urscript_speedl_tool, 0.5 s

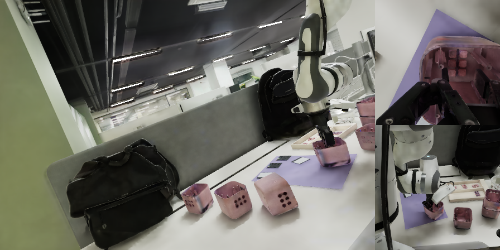R 470 342 718, 1 100 0, -42 0 -91, 35. Camera 399, -3 7 100, 93 36 0

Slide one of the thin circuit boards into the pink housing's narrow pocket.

speedl(in_tool([-0.019, -0.015, -0.101, 0.00, 0.00, 0.06]), a=5)
rq_move(148)
